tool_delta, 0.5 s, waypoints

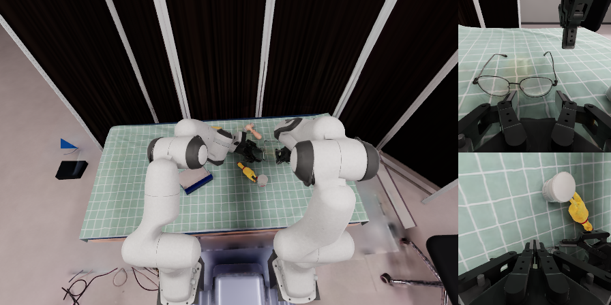R 241 1105 682, -38 93 2, -92 -38 14, 1. L 146 1159 756, 88 46 -13, -13 -3 -99, 58. Camera 1187, -2 83 56, 100 2 0

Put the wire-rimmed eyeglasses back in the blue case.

R500500500500500500499 L501499512500500500501
